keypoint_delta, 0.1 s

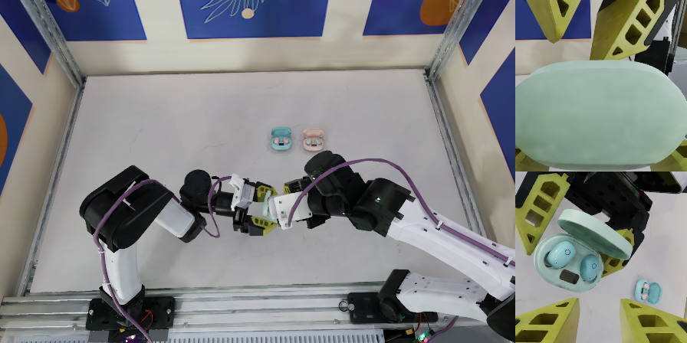R 60 762 378, -55 73 40, -21 -59 78, 27. L 28 820 372, 98 1 -17, -17 -1 -98, 58. Camera 959, -1 86 51, 100 2 0

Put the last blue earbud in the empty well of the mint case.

R503490505477490469490510472 L500500500502500510498500489
